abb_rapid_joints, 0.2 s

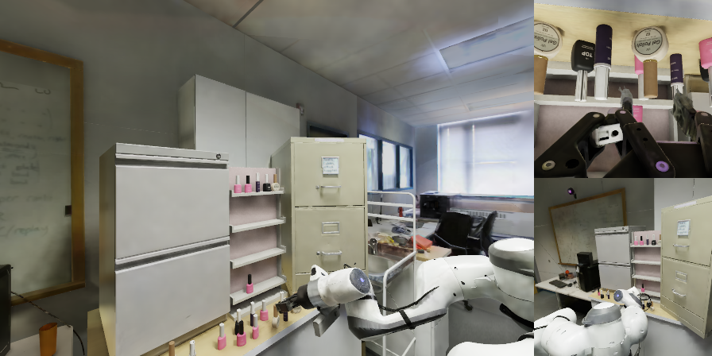R joints -99 74 78 -130 -137 157 61, 640 -107 94, 84 11 -53, -12 99 1, 46. Camera 35 452 573, 77 -63 1, -63 -77 -1
MoveAbsJ [-98.8,74.0,77.9,-129.7,-137.2,156.6,61.2], vmax, fine, tool0;
g_MoveTo 46.2;

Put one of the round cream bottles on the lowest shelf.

MoveAbsJ [-98.0,74.9,78.5,-128.7,-138.3,157.3,61.0], vmax, fine, tool0;
g_MoveTo 45.9;
